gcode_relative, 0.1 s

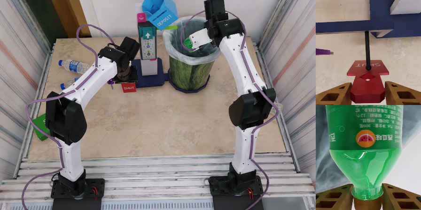R 536 -242 309, 72 -22 -66, 67 45 59, 28. L 407 119 171, 35 1 -93, 6 -100 1, 30. Camera -168 -5 967, 49 0 -87, -2 -100 -1

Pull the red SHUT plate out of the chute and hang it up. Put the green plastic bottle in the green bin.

T1 G91 G1 X8.4 Y3.3 Z-12.0 A-0.9 B0.8 C0.5 S20.6
T2 G91 G1 X0.0 Y0.0 Z0.0 A0.0 B0.0 C0.0 S23.2
